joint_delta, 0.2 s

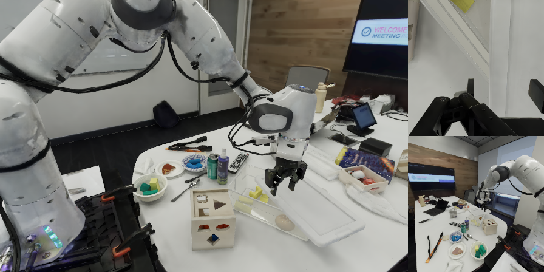R joints 12 50 -31 -97 35 138 64, 645 -182 178, 1 0 -100, 98 -20 1, 68. Camera 138 -520 655, 46 77 -45, 86 -51 0

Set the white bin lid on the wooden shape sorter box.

R487525507528492493489501
